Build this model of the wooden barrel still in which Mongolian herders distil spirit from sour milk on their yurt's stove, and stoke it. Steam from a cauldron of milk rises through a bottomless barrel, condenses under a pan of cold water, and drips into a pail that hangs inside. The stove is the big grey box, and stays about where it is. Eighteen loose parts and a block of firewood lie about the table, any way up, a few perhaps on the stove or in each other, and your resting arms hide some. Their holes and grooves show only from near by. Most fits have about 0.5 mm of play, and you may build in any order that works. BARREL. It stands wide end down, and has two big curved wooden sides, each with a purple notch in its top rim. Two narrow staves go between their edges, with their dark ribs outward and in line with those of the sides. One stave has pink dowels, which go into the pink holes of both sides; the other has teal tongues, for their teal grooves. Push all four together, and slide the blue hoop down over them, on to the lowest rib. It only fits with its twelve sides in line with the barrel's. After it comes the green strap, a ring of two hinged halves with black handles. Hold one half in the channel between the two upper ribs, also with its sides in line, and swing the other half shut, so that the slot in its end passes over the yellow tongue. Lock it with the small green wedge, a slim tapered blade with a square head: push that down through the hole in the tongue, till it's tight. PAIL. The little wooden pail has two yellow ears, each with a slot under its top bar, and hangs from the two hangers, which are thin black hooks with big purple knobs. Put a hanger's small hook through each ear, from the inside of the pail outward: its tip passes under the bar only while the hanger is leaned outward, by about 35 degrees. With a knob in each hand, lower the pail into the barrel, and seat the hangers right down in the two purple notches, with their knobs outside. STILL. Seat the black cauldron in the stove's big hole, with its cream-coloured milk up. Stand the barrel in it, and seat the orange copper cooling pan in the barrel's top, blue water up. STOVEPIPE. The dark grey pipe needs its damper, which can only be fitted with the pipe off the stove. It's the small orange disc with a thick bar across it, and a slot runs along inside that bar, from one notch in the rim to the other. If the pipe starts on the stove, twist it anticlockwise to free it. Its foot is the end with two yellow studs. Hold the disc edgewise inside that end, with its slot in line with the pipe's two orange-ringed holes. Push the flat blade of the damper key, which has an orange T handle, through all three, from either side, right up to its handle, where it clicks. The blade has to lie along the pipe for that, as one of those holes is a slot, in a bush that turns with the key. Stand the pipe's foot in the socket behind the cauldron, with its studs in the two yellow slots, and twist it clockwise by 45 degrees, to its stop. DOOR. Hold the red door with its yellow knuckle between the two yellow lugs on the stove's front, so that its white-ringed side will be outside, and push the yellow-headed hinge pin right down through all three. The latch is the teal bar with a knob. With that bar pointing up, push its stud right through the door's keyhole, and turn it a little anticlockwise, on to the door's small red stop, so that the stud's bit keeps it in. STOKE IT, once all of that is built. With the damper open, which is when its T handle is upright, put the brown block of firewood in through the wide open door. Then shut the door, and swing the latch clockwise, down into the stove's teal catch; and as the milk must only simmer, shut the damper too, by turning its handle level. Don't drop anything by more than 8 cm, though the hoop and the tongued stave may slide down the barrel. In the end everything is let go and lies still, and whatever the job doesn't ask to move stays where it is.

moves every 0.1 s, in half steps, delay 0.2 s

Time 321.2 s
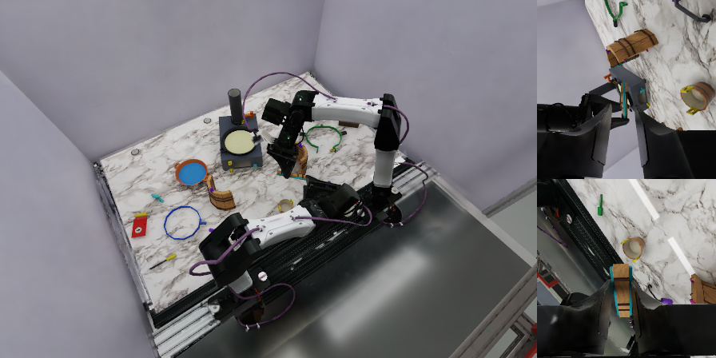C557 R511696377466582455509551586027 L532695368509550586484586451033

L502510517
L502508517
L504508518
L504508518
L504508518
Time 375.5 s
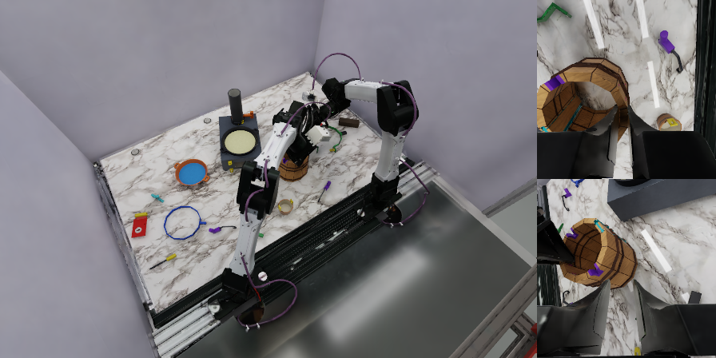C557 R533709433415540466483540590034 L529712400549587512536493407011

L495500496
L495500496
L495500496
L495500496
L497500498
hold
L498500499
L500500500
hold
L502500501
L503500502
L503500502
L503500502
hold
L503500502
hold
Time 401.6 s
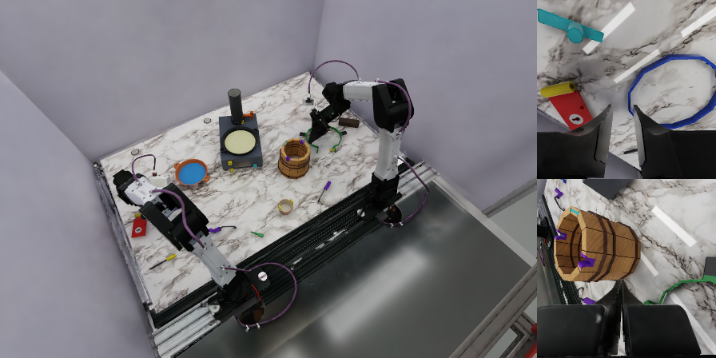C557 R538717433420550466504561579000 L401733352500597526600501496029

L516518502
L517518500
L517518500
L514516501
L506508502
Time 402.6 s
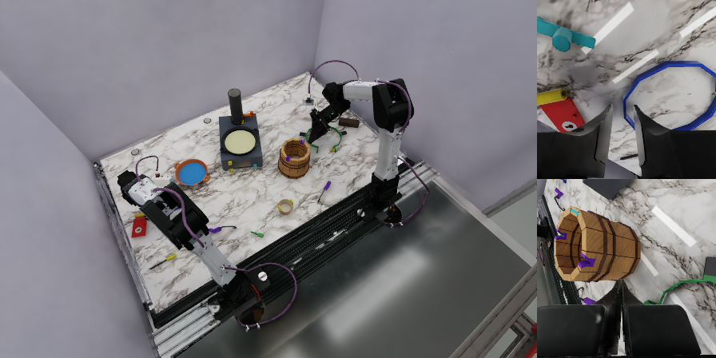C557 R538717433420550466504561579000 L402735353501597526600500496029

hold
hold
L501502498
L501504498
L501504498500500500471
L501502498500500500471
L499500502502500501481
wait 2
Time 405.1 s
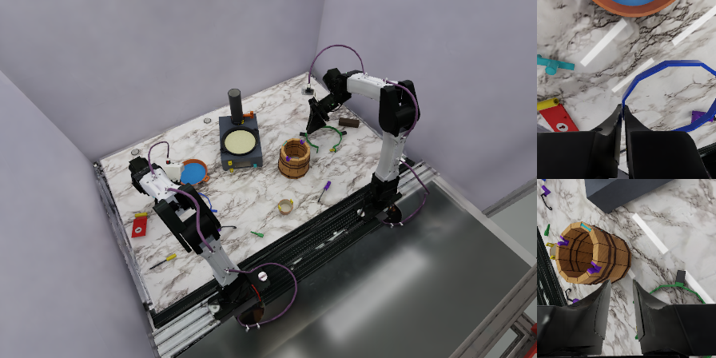C557 R536706438420555476500540592032 L416724361506594534599497490003

R477462518541496485500 L580446530513506482498
R471462509542496481500 L589444534514508481498
R476464512536498485500 L579448528513508482498
R475464507536500482500 L579446528512508481498
R473468500534504478500 L579446528512506481498
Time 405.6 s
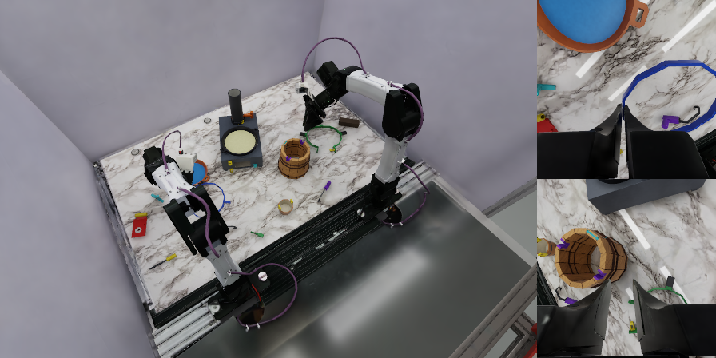C557 R531699437425563481495523597032 L429718368514591539598492484003

R467468488535504473500 L588440536511508478498
R472468494531506478500 L575440533513508482498
R477468488529510477500 L574432535514508481498
R482474481529514474500 L570424540516508482498
R476474465530514470500 L581416548517510480498
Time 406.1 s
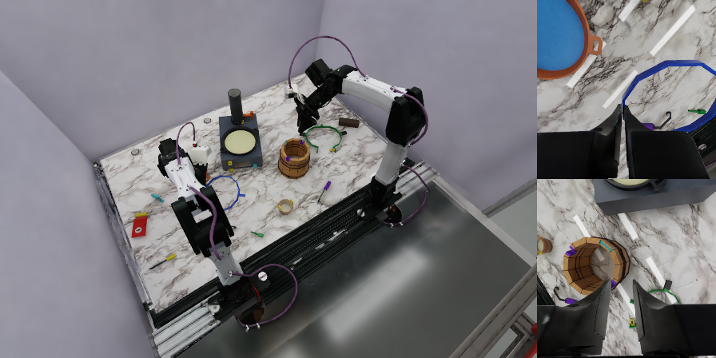C557 R525695430433573488493510599032 L442715373524588541596483478003

R479474472525512473500 L571424542518510483498
R486468472527518477500 L573426539516510482498
R493466472531524478500 L573428536513508480498
R494462458535524479500 L582420544514510478498
R493464465532520484500 L573426539514510481498
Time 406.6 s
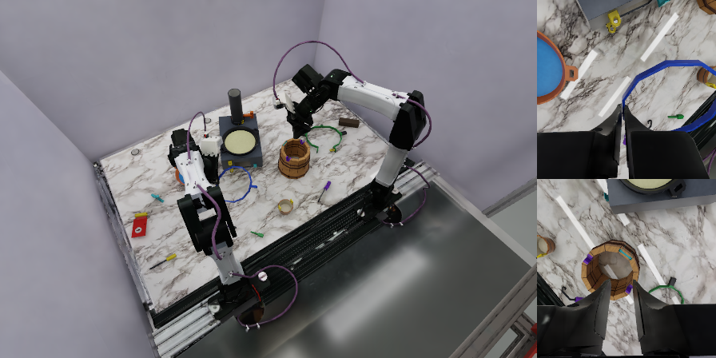C557 R520692420444583496494500600032 L454709380533584543593477473003

R499458472534524488500 L575432536511512478498
R502454477538528493500 L575438536507512478498
R499444467544530495500 L583434542506514475498
R497446473538524499500 L573446536504512478498
R502440477538526506500 L550462517502508481498
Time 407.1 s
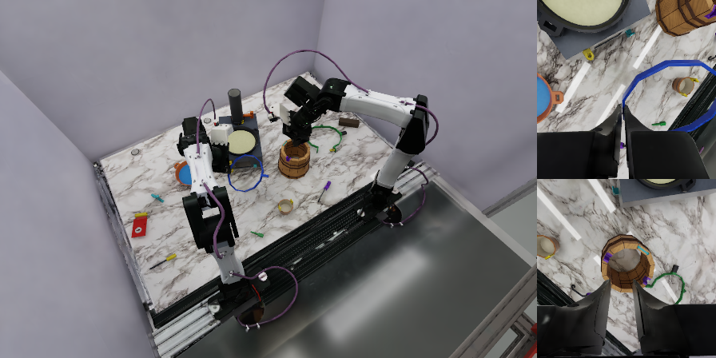C557 R519688407452587511498487599032 L466701387542578546589472465003

R506436482540530510500 L525472503500502487498
R507428473543530512500 L514474501500502490498
R505422456542528521500 L512474501502502491498
R505420459540530527500 L509474502503502492498
R505422469539530531500 L510474503503502492498
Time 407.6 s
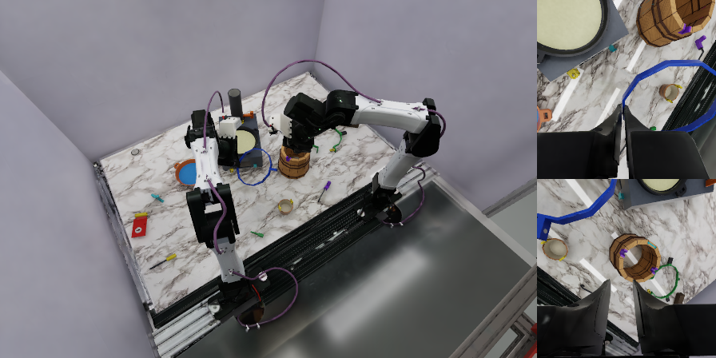C557 R519681394452583527503470595032 L472698390548575545586467462003

R493436465533528537500 L508476503502502494498
R483450460527526540500 L505482504
R472464457522524541500 L503492500
R472476477518522533500 L501502498
R466488489512518531500 L500506497
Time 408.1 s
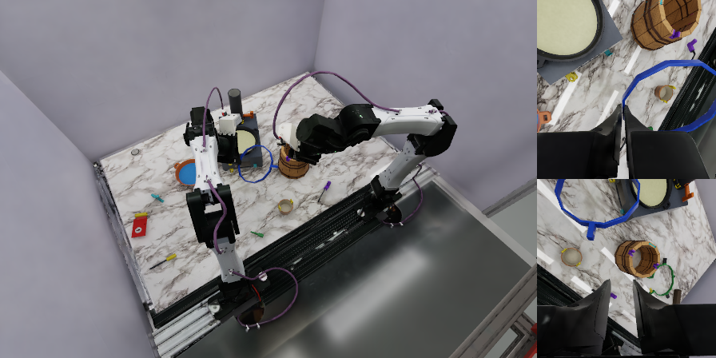C557 R519672379441571540512459591032 L474694391551573546585465461003

R461496499507516528500 L500506500
R459502495505512526500
R457496491504510525500
R459492492505508524500
R464492495505510521500
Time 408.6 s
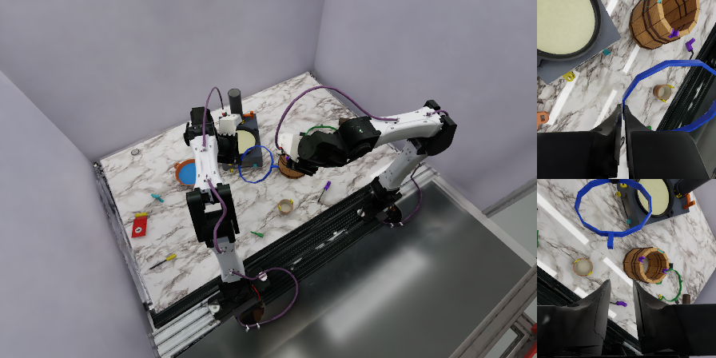C557 R516675374436565541517460590032 L474695390552573544585464461003

R467494498506508519500
R470496497505508516500
R470498497505508516500
R471496496505508516500
R472496497505508514500
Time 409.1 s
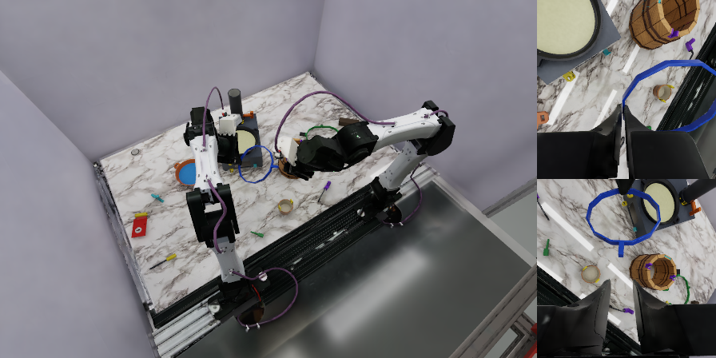C557 R513676371432562539519463591032 L474695390552573544585464461003

R477494501506508512500
R479492505506510512500
R481494506507510510500
R482494507506510509500
R482494507507510508500
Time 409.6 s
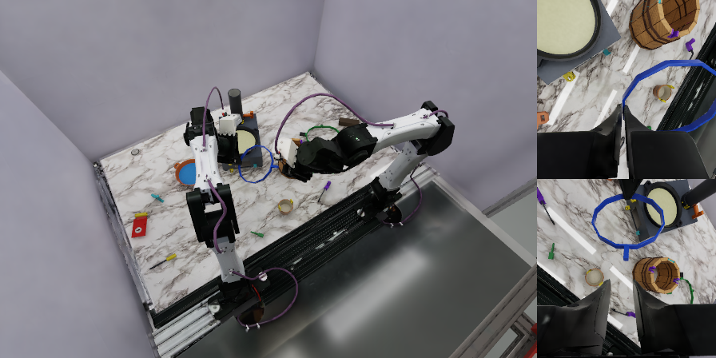C557 R511676370430561538519464591032 L474695391552573545585464461003

R484496508507510508500
R488496509506508505500
R494494508506506505500
R500494507503504502500
R501496506
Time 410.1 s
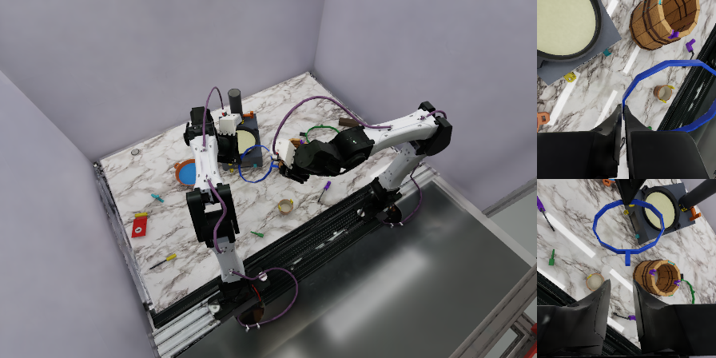C557 R509676370429558541522464590032 L474695391551573545585464461003

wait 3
R498502506
R494504511501502498500
R493504512
R490506510
R488508513
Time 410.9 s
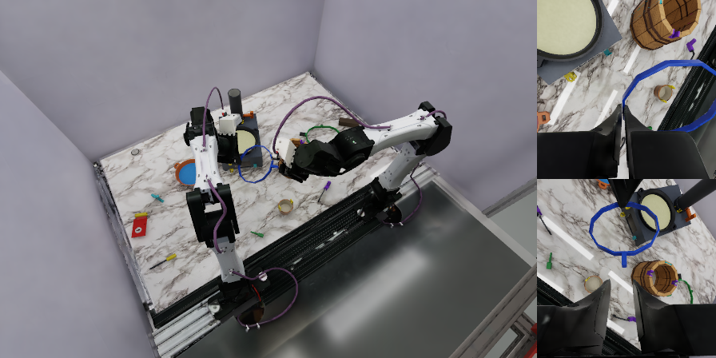C557 R509676370429556543524463589032 L474695391551573545585465461003

R484508515
R484510515
R487510510
R492510507
R496508505
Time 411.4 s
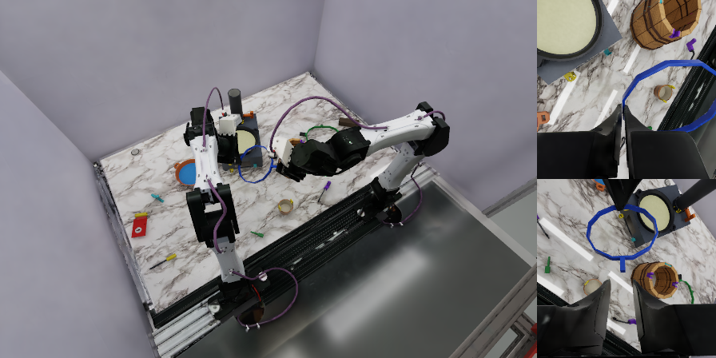C557 R507676372430556544526463589032 L474695391551573545585465461003

R498510503501496496500
R498510503501496496500
R498510503501496496500
R498510503
R498508499
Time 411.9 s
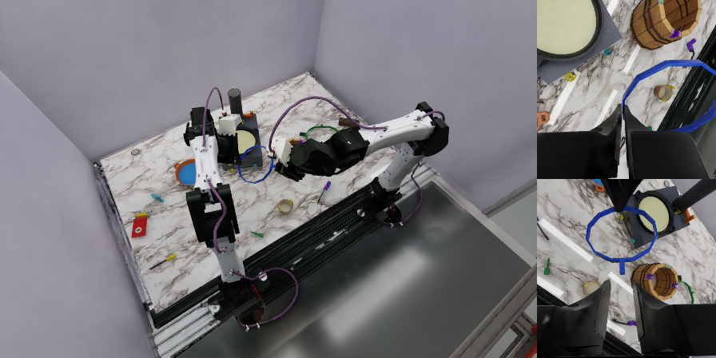C557 R506676372430555544527462589032 L474695391551573545585465461003

R500504497
hold
hold
R496502502
R492506504
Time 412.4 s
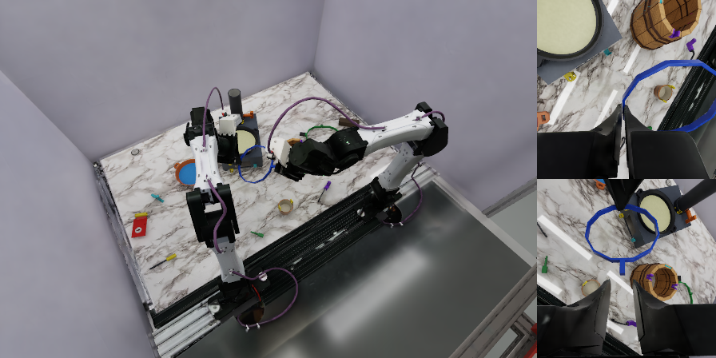C557 R506677373430557543524462589032 L474695391551573545585465461003

R490508507
R487510508
R487510508
R487508508
R487508508
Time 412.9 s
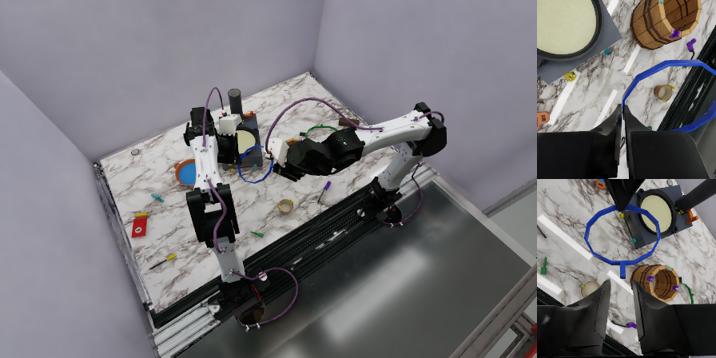C557 R505679373430557543524462589032 L474695391551573545585465461003

R487506508
R485506506
R485508506
R489506504
R494502505
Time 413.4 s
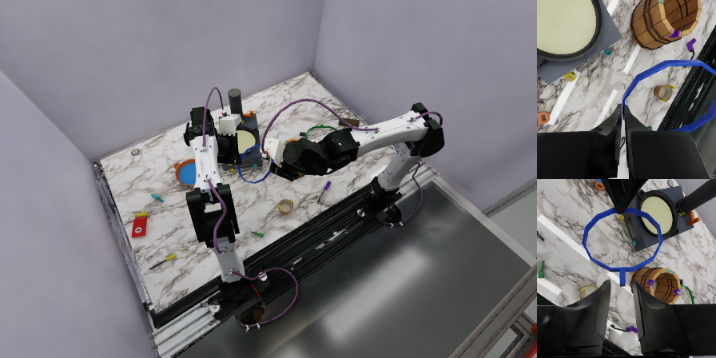C557 R503681375430557543524462589032 L474695391551573545585465461003

R496498502
hold
hold
R499498502500500500469
R500498500500500500469
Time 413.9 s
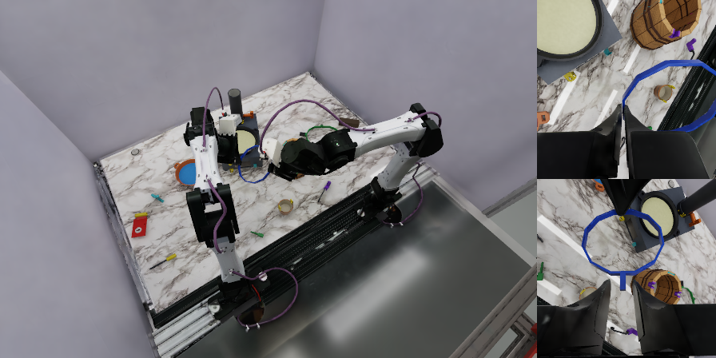C557 R502681375430557543524462589032 L474695391551573545585465461003

R500498500500500500479
R500498500500500500494
R500498500500500500494
R500498500500500500494
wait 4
L500500500500500500515
L500500500500500500515
L500500500500500500513
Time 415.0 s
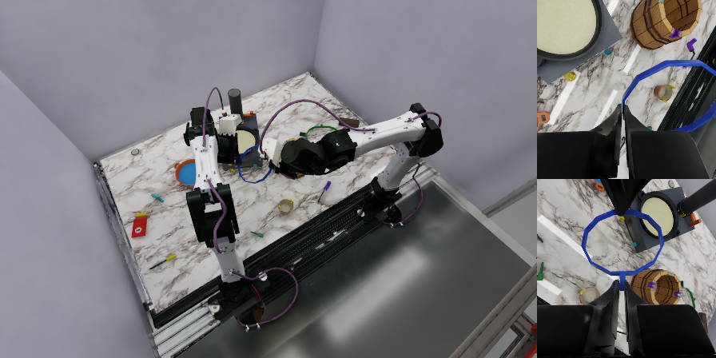C557 R501681375430557543524462589007 L474695391551573545585465461004

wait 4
L497496498
L494490495
L492486491
L490482490
L484476488
L482468487
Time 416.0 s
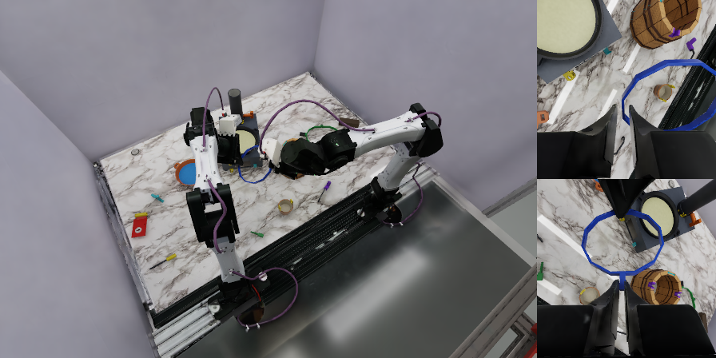C557 R501682375430557543524462589007 L474695390551574544585464461017

L473450480506502502500
L466430475509504502500
L473436480510506500500
L486448485510506500500
L501464488508508499500
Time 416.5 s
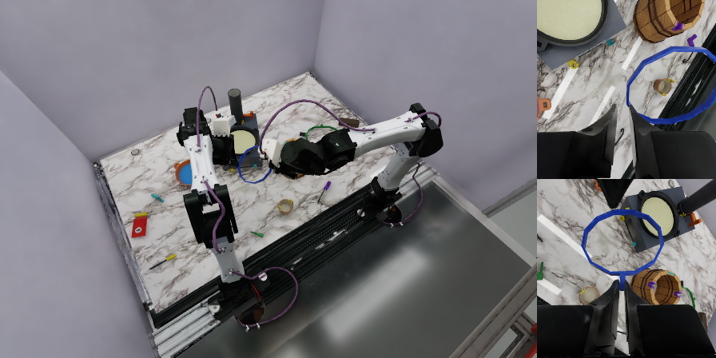C557 R502682375430557543524462589007 L470694387550575543586463465017

L508470493507508500500
L505470496508506499500
L506470499510506500500
L504472501510506500500
L503478500507504500500
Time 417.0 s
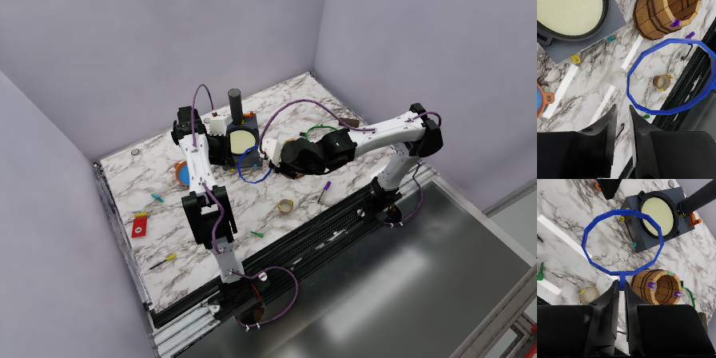C557 R501681375430557543524462589008 L468690385551575543586463464017

L502488501
hold
L499504502
L497506500
L499504502
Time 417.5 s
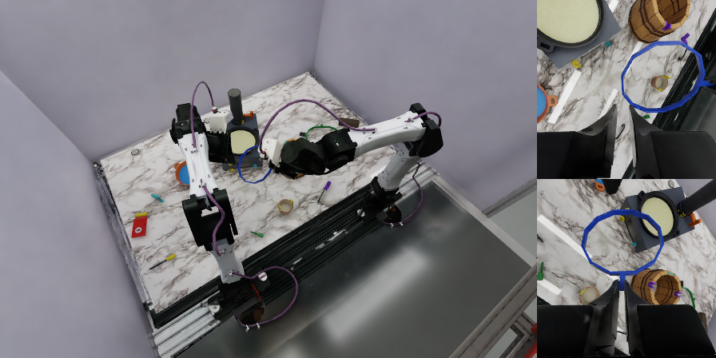C557 R501681375430557543524462589008 L468686385552573545585465460017

L499504502
L499504502
L499504502
L499504502
L499504502
L499504502
R518510513500512510494 L499504502
R534522525498526519494 L499504502
R551532538499538529494 L499504502
R558532546498548536494 L499504502
R554524548496552542494 L499504502
R551520548497554545494 L499504502
R551524548495554546494 L499504502
R556526549498554546494 L499504502
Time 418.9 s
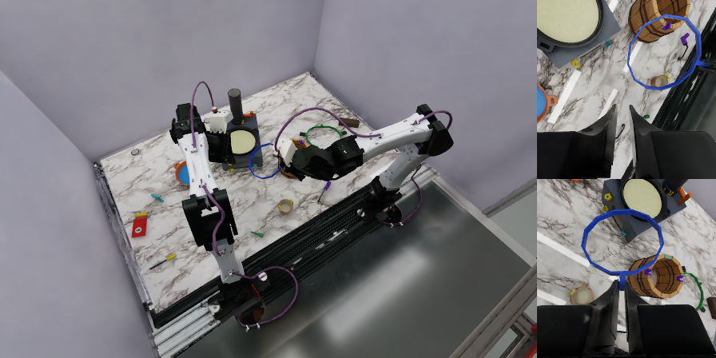C557 R511688381434550555543466583008 L468686385552573545585464460017

R557528547498554546494
R559526548498556546494
R555524546499554544494
R553522542500548540494
R549520539501542536494
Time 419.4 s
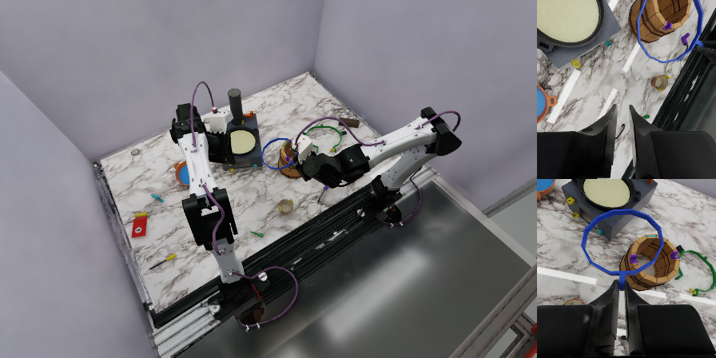C557 R521695389442539572570478568008 L468687386552573545585464461017

R537514527501532526494
R534512525502528524494
R531512523503524520494
R535518523504524515494
R535518523503522512494
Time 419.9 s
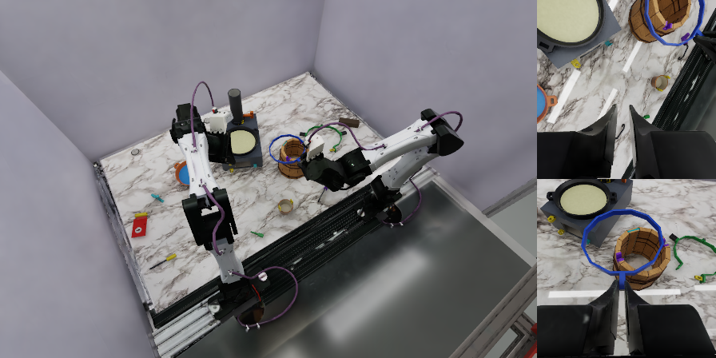C557 R525697393450532580583492555008 L468687386552573545585464461017

R535516523503522512494
R539520524504522511494
R539520524506522509494
R536518522506518505494
R533516519507514500494
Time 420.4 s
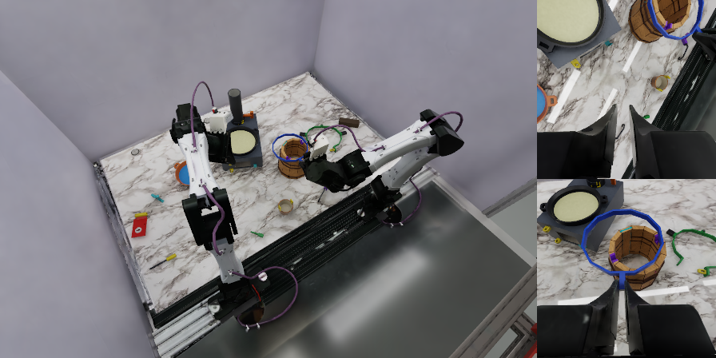C557 R527698394454529584588500548008 L468687386552573545585464461017

R531516518507512498494
R530516517508510496494
R529514514508510496494
R529514514508510496494
R523510512507508498494
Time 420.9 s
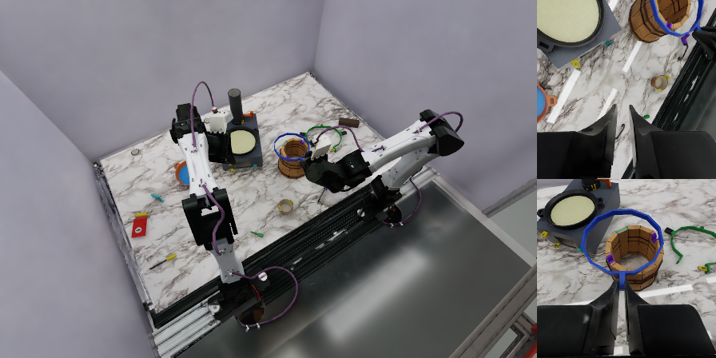C557 R528699395456528585589502545008 L468687386552573545585464461017

R516504509504506498494
R509500504
hold
hold
hold
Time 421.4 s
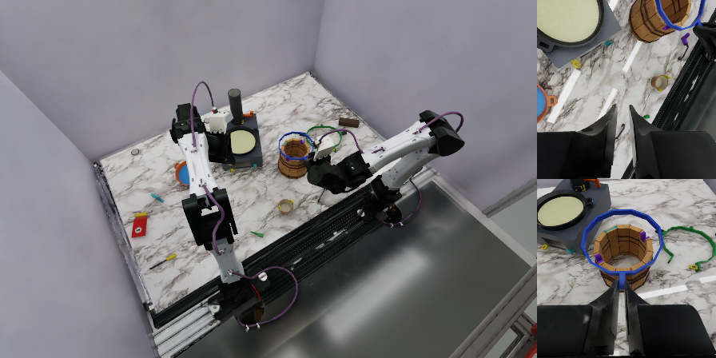C557 R532700397460526588591500542008 L468687386552573545585464461017

R496498499
R496498499
R496498499
R496498499
R496498499
R496498499
R495498496
R495508496
R495516496
R495526496
R495536496
R500544497
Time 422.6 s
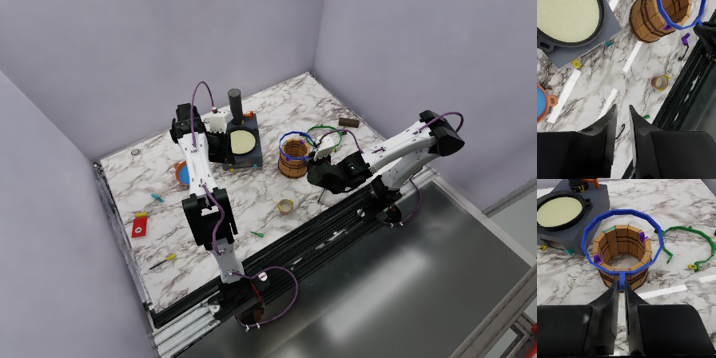C557 R532700397460526588591500541008 L468687386552573545585464461017

R501542498
R501536498
R500534497
R500534497
R501536498
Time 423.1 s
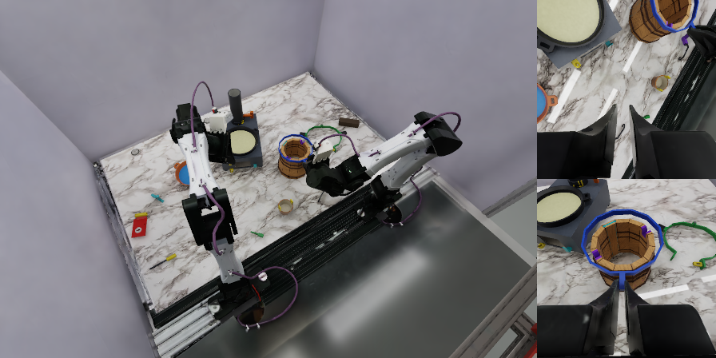C557 R532705397460526588591501541008 L468687386552573545585464461017

R503530500
R504524498
R503520500
R504518498
R504520498
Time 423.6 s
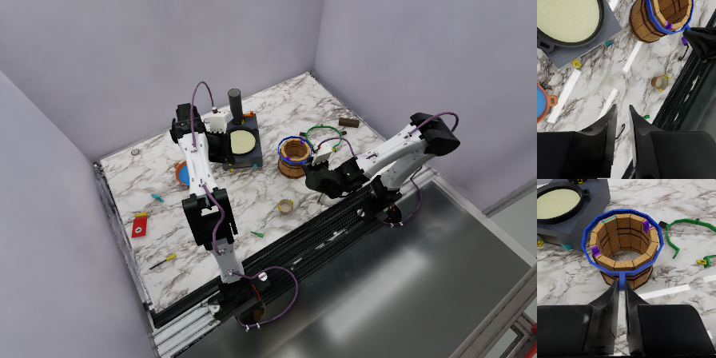C557 R531707397460525588591502541008 L468687386552573545585464461017

R506520499502498494494
R506518499
R503510500
hold
hold
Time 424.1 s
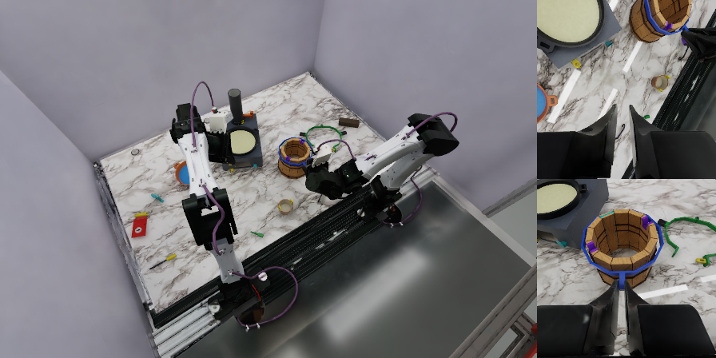C557 R532709397460526588591500541008 L468687386552573545585464461017

hold
hold
hold
R501514498
R500528500
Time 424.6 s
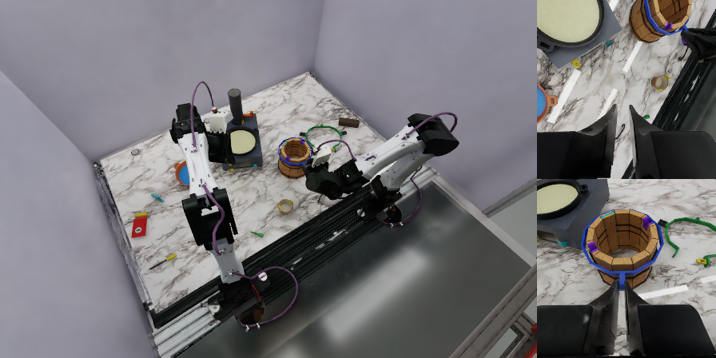C557 R532709397460525588591500541008 L468687386552573545585464461017

R500540500
R498542499
R496538499
R494536498
R497538500
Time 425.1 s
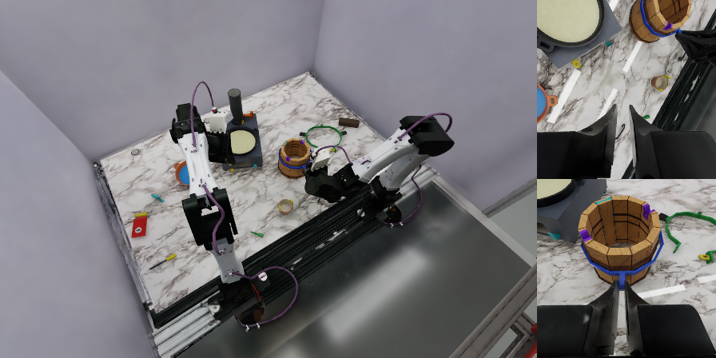C557 R532715397460526588591498541008 L468687386552573545585464461017

R496538499
R494534498496500505494
R494528498496500505494
R494524498496500505494
R494520498498500506494
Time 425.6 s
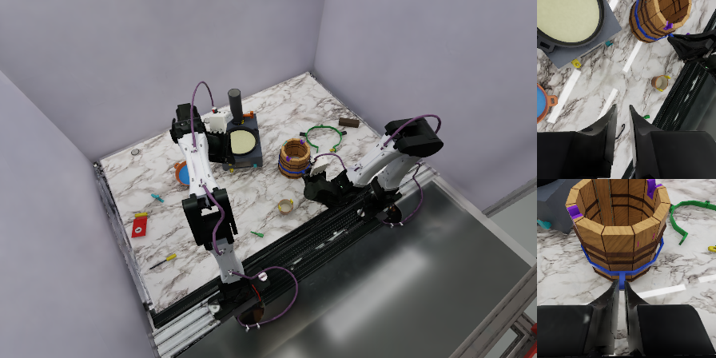C557 R532723397461526588591497542008 L468687386552573545585464461017

R494520498498500506494
R496514499498500506494
R496512499496500505494
R496512499
R496512499
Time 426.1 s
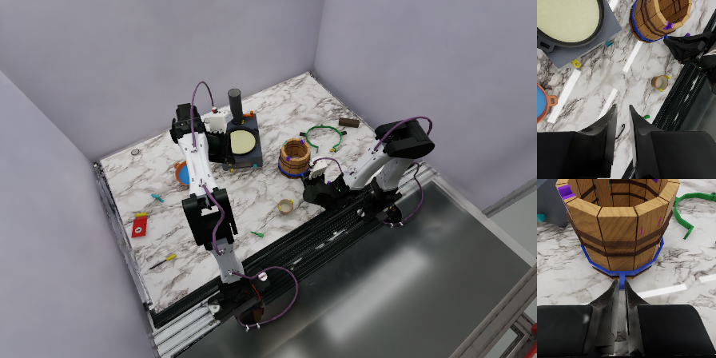C557 R532728397460526588591498542008 L468687386552573545585464461017

R497510500
R497506500
hold
hold
hold
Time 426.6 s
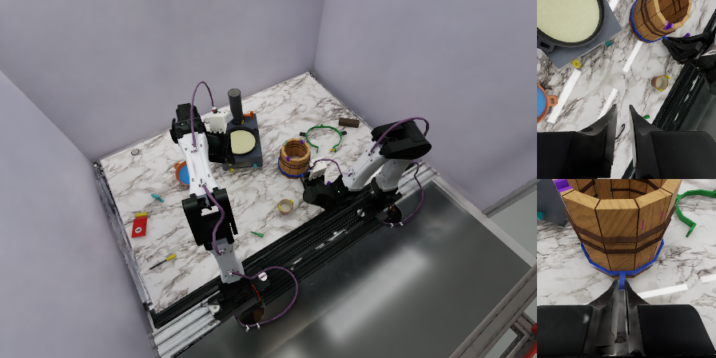C557 R532729397460526588591498542008 L468687386552573545585464461017

hold
hold
hold
R498502499499500502515
R498502499499500502515
R498500499499500502514
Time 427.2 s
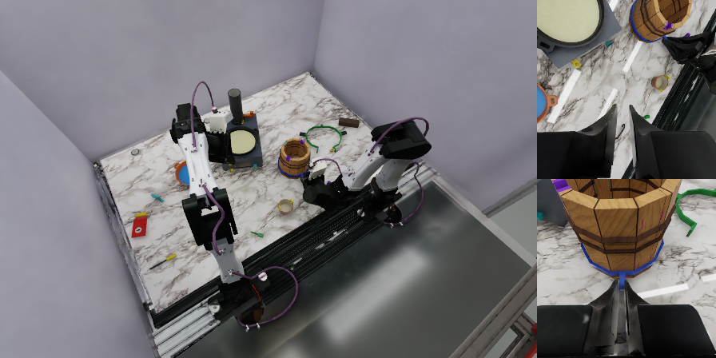C557 R532729397460526588591499541008 L468687386552573545585464461017

hold
hold
hold
hold
R502498497
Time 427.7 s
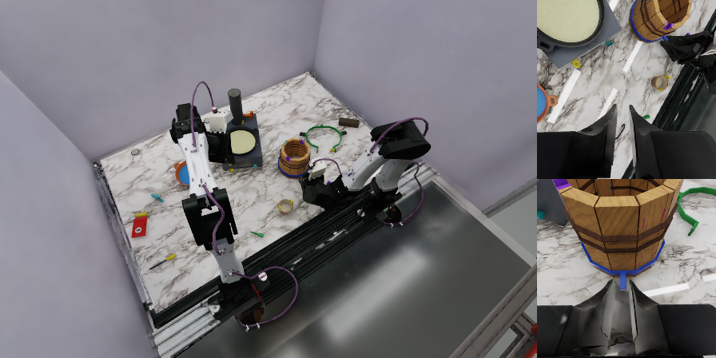C557 R532729397460526588591499542021 L468687386552573545585464461017

R503496492
R506496489
R507494488
R505488486
R502484484
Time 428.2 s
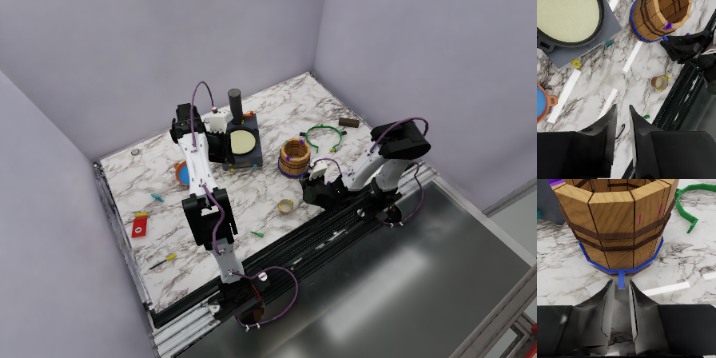C557 R533730397461527588591500541021 L468687386552573545585464461017

R499478484
R496476485
R499472477505502504500
R502470474506502505500
R506468472508502503500
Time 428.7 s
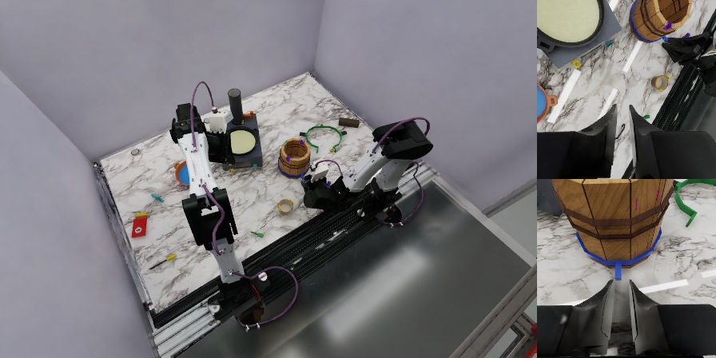C557 R534731395460530587591499542021 L468687386552573545585464461017

R510470480508504503500
R512470484509504502500
R511470488510504503500
R511470486510502503500
R510472487510502503500
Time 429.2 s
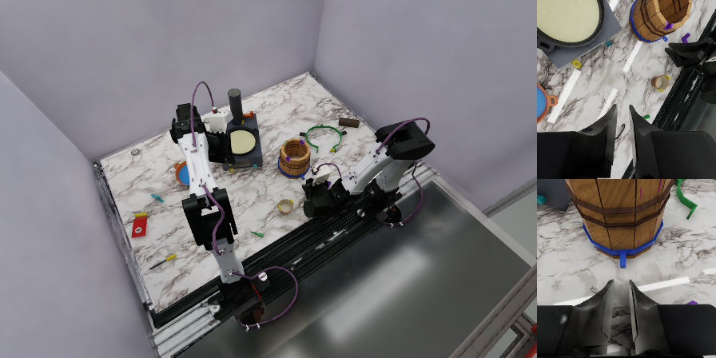C557 R535730390460531587591500541021 L468687386552573545585464461017

R504474491512500501500
R502476497512500501500
R502478501513500500500
R497478500513500500500
R496478499513498500500
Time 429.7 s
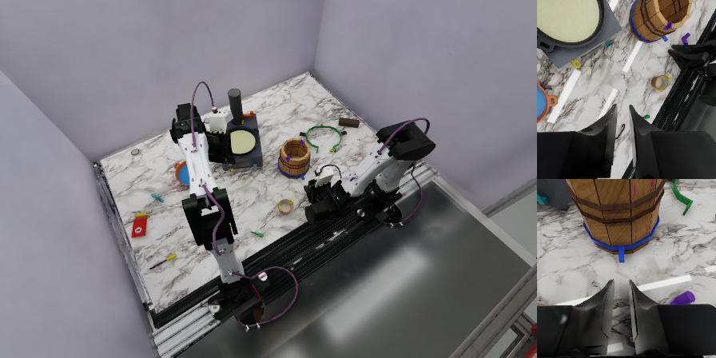C557 R537729388461531587592503540021 L468687386552573545585464461017

R494478498513498500500
R496480499510498500500
R497486500507498500500
R499494502
hold
